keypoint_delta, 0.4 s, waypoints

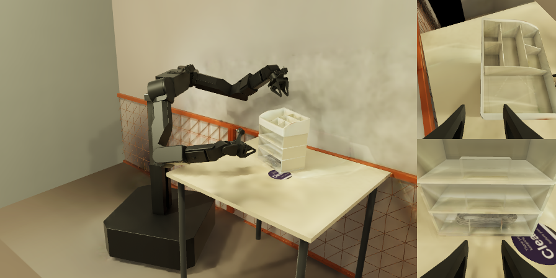R 221 691 1737, 89 21 40, 41 -1 -91, 35. L 405 454 1942, 30 65 -70, -92 0 -40, 39. Base. Camera 798, 0 34 94, 100 0 0

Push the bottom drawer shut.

done
